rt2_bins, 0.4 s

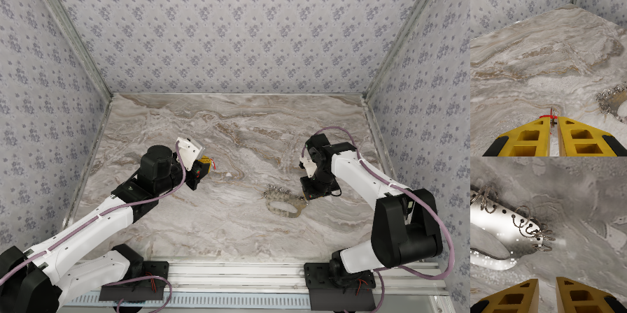R 232 -247 69, -1 0 -100, 26 -97 0, 12. L 279 86 205, 64 -65 -42, -68 -73 8, 3. Camera -118 -2 871, 53 1 -85, 1 -100 0

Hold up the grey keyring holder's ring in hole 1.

0 129 129 124 140 129 175 222 128 128 128 128 128 128 255
